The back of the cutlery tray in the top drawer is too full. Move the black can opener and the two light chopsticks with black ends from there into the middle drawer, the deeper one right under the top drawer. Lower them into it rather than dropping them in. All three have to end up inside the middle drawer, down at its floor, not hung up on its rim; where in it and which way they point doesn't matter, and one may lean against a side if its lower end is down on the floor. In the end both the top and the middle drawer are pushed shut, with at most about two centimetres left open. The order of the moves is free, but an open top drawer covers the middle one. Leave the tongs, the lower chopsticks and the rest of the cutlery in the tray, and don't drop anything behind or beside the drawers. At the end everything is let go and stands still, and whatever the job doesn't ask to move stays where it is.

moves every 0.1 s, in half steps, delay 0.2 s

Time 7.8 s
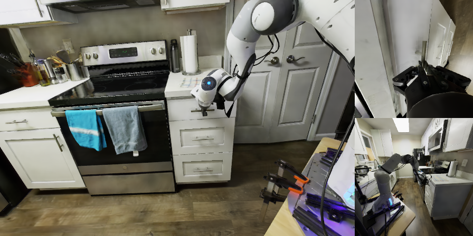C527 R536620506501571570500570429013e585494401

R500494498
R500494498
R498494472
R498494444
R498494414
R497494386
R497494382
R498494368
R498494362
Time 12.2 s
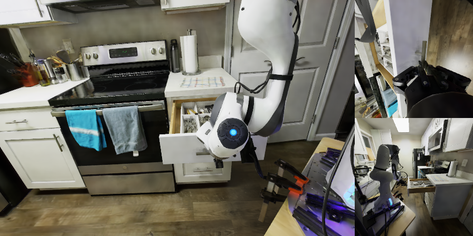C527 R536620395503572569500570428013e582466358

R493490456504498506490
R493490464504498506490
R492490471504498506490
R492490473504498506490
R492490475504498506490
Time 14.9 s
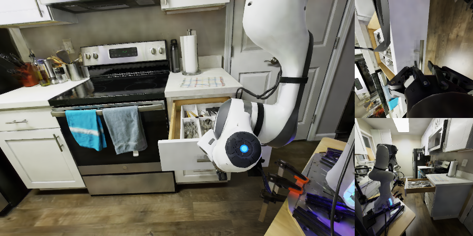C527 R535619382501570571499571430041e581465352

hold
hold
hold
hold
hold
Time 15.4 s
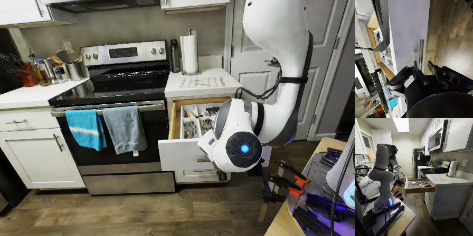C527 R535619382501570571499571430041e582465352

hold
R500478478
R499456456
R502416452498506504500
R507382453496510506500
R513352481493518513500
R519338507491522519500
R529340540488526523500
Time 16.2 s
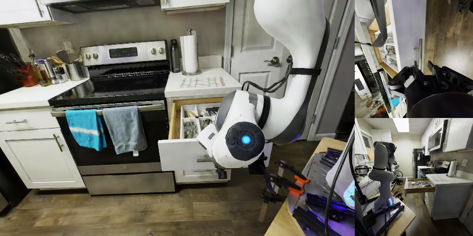C527 R534613377501572570496570428041e587462349

R539348563488528525500
R546386577488526523500
R546420581488524521500
R546448579487522519500
R536474551489516511500
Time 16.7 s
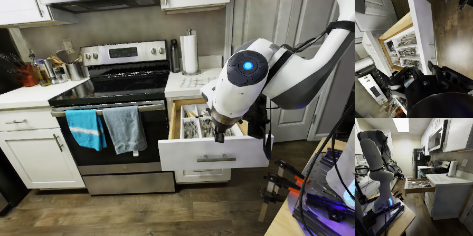C527 R536584387501576565472562427041e618451339

R532490552489516509500
R528498558489516509500
R530502574489516511500
R523502560490512507500
R523502566493510509500
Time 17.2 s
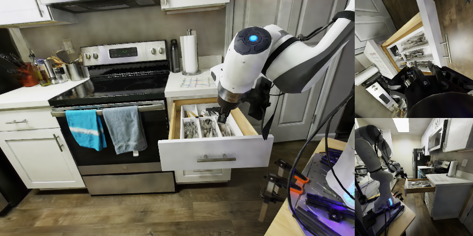C527 R542579400500580560458555428041e628450337

R523504570493512509500
R526504582493514511500
R521506565494510506500
R519508569493510509500
R517512573493512509500
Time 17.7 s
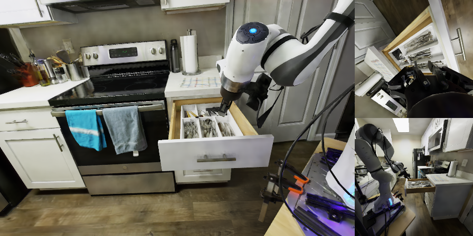C527 R547579411499582557448548429041e629450339

R521512589491514511500
R512512573492510507500
R510512581492512507500
R508514586492512507500
R513514599493514509500
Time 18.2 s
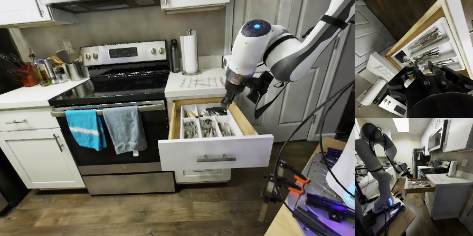C527 R553579424497585553438540432041e628450342

R508514582494510504500
R508518586494510504500
R507520590492510507500
R510520602493512509500
R506520586492510507500
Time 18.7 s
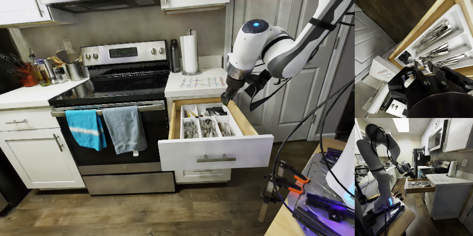C527 R557579437495586550430533437041e625450348

R505526590492510505500
R499530592492512507500
R500532604490512507500
R498530586492510505500
R495536589492508505505
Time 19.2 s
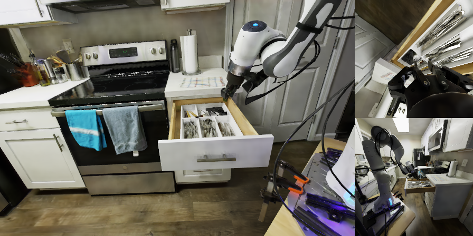C527 R561580451492588548423525442041e621452356

R491542593494508504505
R490546603492510507505
R490542585494508504500
R484548587494506502500
R476554586494506502500
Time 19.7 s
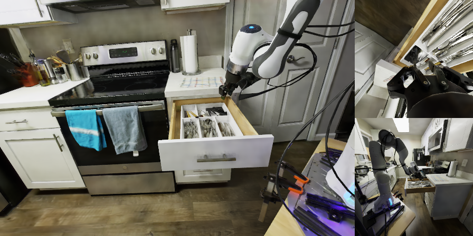C527 R562583465490589545418519446046e615455365

R469558597494508504500
R472552578494506504500
R470556580494504504508
R468558581494504504508
R468558581494504504507
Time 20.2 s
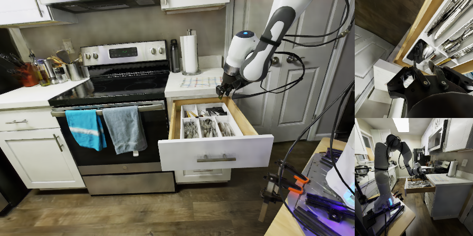C527 R561589478490589544414515450047e609460376

R468556577494504504500
R469554567494504504500
R470548556494504502500
R471544546494502502500
R473538538494502502500
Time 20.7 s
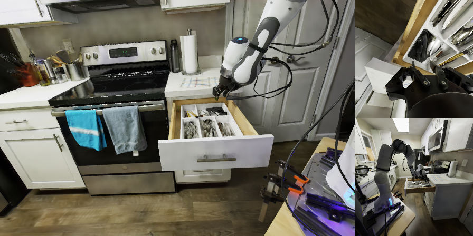C527 R559594490489589543413512453054e607466386

R476536532494502500500
R478534528494502500500
R480534524494502500500
R480534524494502500500
R481532519494500500500
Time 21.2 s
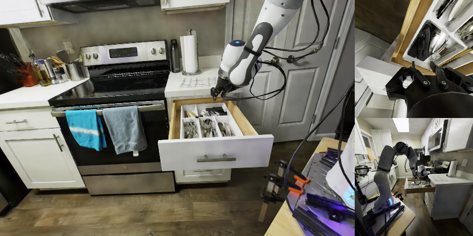C527 R558597496488589544412510454054e606470391

R481530515494500498500
R483526509494500498500
R482524505492500499500
R484524503492500499500
R486524503492500499500
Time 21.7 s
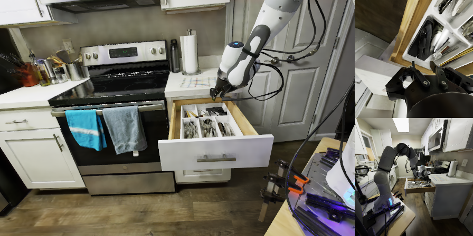C527 R557598498487589544411510455054e605472393

R488522503
R492516503
R496508502
hold
hold
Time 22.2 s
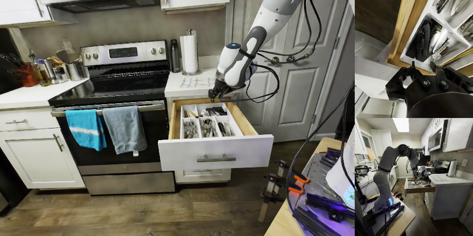C527 R555601498488590541411508454054e605474395

R502496500
R502496498
R502498496
R502498496
R502498496
R502498496
R502498496
R502498496
R496518504
R491538513
R489540515
R486550521
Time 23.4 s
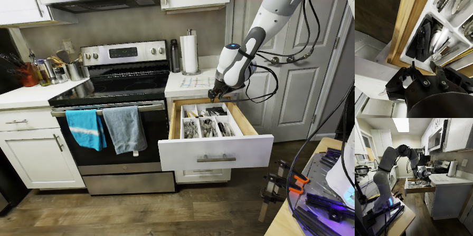C527 R555602499488591541411509454054e605475396

R484550527
R484544527
R486542527
R488536527506500502500
R490534525506500502500
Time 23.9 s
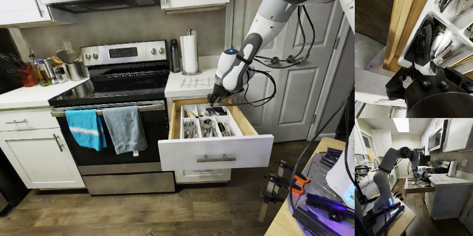C527 R555609499489592538412508454054e603479399

R490526523506500502500
R490524521506500502500
R491524519506502504500
R491524517506502504500
R493526515506502504500
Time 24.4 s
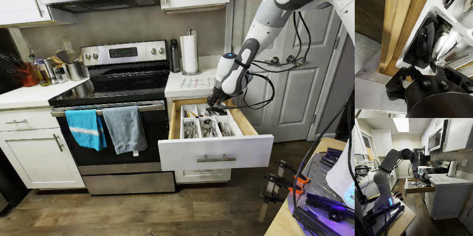C527 R554613501489592538412509454054e602482401

R491522515506502502500
R491516515506502502500
R491512515504502502500
R491508513504502504500
R493508513504502504500
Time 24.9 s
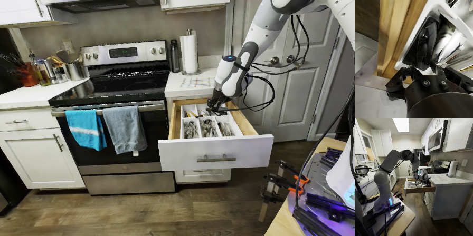C527 R554616501489591539412509453054e600484402

R493508513504502504500
R495508512
R497506508
R496504506
hold
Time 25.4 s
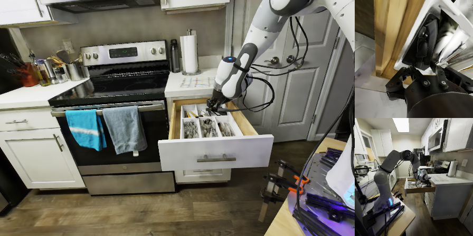C527 R553617502488591540412508454054e600485403

hold
R502496500
R502496498
R504498498
R502498496
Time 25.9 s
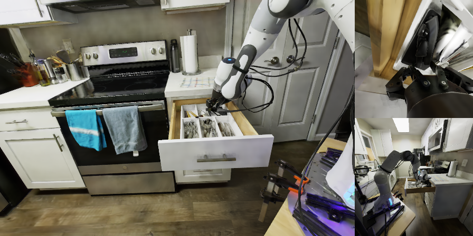C527 R553617503487590541412508454054e599486403

R502498496
R502498496
R502498496
R502498496
R502498498500500500460
R502498498500500500460
R502498498500502500460
R504498498500502500460
R502498498500500500460
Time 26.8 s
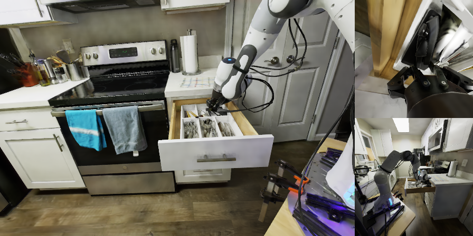C527 R553617503487590541412508454045e599486403

R502498496500500500460
R502498496
R502498496
R502498496
R502498496
R501480492
R501460488
R500434478
R500416468
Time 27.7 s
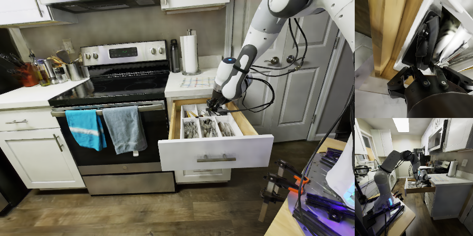C527 R553617502487590541411508454045e599485402

R502400446
R506392425
R512378421496506498490
R518368420496514498490
R528354444496526498490
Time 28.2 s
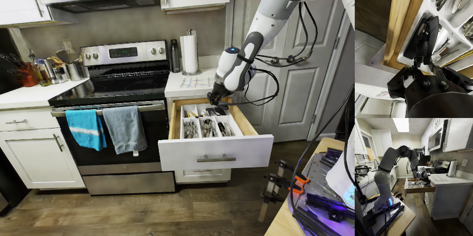C527 R553604498486589543411508454045e602476396

R537344463496536500490
R541350483496542502490
R540362493496542504490
R526408496496530502490
R512452495496518502490
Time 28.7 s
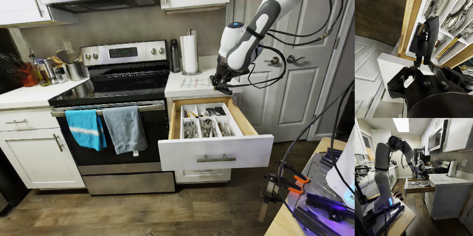C527 R558579490493589544406508468045e609461378

R500486494494508500490
R496504496494504500490
R494504500
R492500503
R492498505
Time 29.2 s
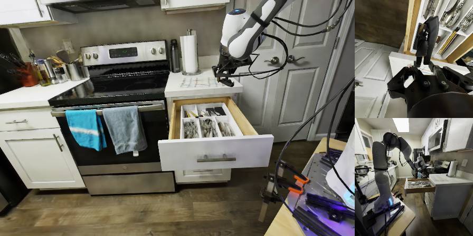C527 R562568489497589545402507480045e612457370

R492496507
R495496508
R495498510
R497500508
R496504506
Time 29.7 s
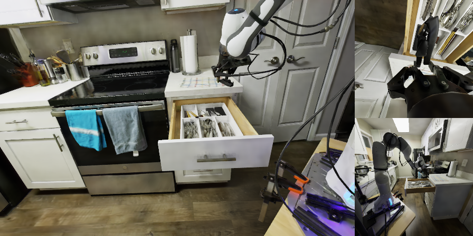C527 R561568489497590543402506481045e612457370

R498504504
R498504502
hold
hold
hold
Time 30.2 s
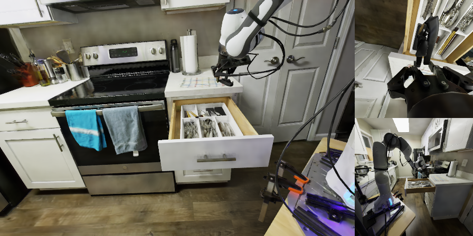C527 R561568490498590543402507481045e612457371

hold
R512496527500506502490
R522494555500512502490
R527496560500512502490
R532496578502514500490
R532500586500514500490
R535498596500516500490
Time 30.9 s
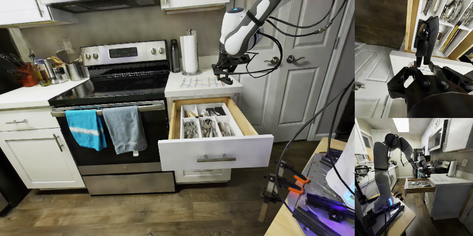C527 R563567495498590543401505485045e611459374

R528498578500514500490
R532500582500514500490
R536500584500514500490
R543498591500516500490
R536498576502512498490
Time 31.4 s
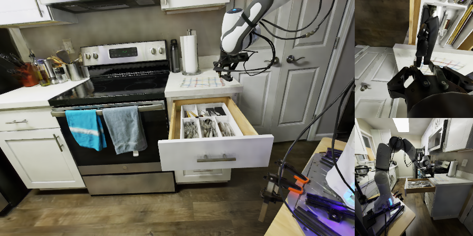C527 R568566507501590543400504493045e609462381

R540500577502510498490
R544504579502510498490
R555504586500512500490
R548502573500510500490
R552508574500508498490
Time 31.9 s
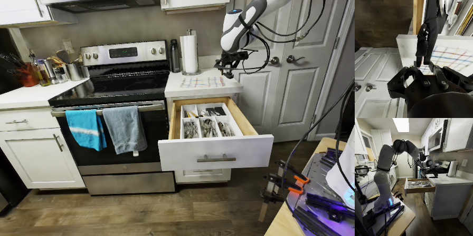C527 R575566521504590543400503501045e608468389

R554512574502508498490
R556516576502508498490
R545512561
R531528544
R518536531
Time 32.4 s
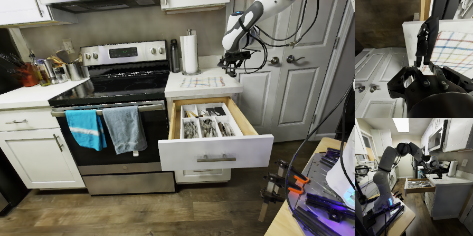C527 R583567532505590542400503506045e609473396

R512542521
R509534517
R507528518
R507522516
R507518516
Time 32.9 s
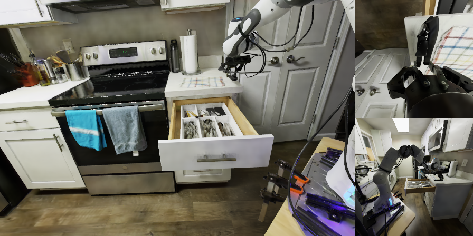C527 R587575536507591541400504508045e609478401

R507516514
R507516514
R507516512
R507516512
R507510512
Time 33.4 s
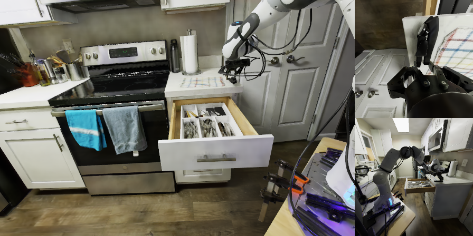C527 R586579536507591540400504507045e608480402

R507504512506502500490
R509498511506504500490
R509496511506504500490
R507496508
R502498504
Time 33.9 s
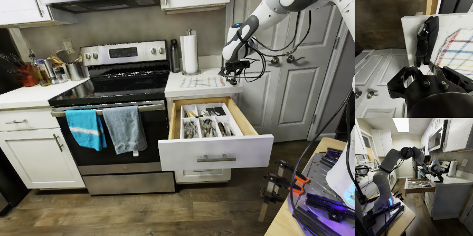C527 R587581537506591541400504507045e608481403

R498500500502502500518
R498502498500500500518
R500502498500500500518
R504502498500500500512
R504502498
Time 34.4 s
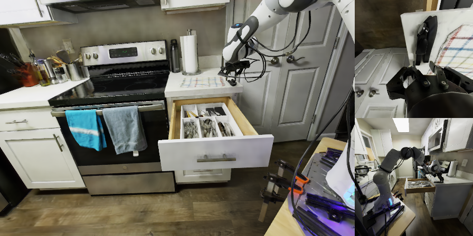C527 R587580538507590543400504508051e608481403

R504502498
R502504496
R502504496
R502504496
R502502496
R502502496
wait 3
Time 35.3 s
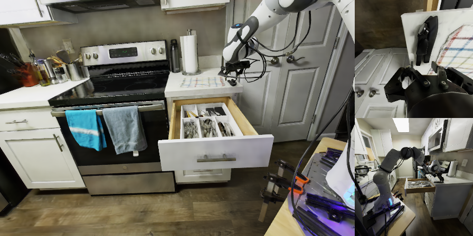C527 R587581538507590543400504509063e608481403

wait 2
R499464490
R499430480
R483420457496498500500
R467422432490496499500
R453438413484494499500
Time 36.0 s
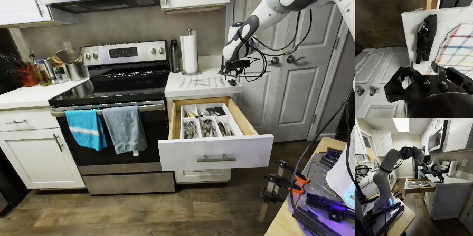C527 R587577538506590544400503509063e608480402

R441464402482492497500
R436484400482492497500
R436500400482492497500
R452504421484496499500
R454504423484496499500
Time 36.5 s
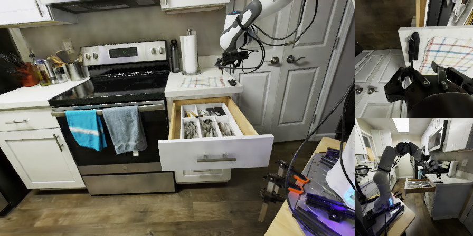C527 R577568526504592539400503505063e608472394

R452502423484496499500
R444502416482496499500
R450498427484496499500
R448498424484496499500
R446498422484496501500
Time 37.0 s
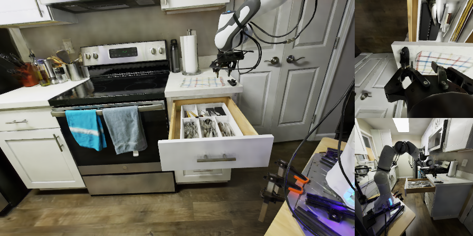C527 R569570516504594533400504501063e606469390

R439500414482496501500
R450498426484498501500
R446498424484496501500
R444498420482496501500
R437500412480496503500
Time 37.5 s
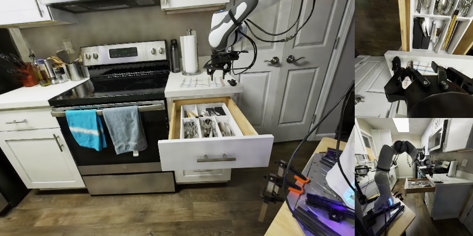C527 R558570504503596526400504496063e605467386

R448498426482498503500
R446502426484498503500
R446504424482498501500
R438508416480496501500
R448506428484496501500
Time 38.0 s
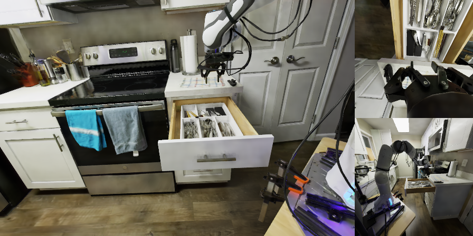C527 R548572493502598519400503492063e603466384

R447512430484496501493
R446522428482498501493
R440530422480498501494
R449526438484498501500
R452542447484498501488
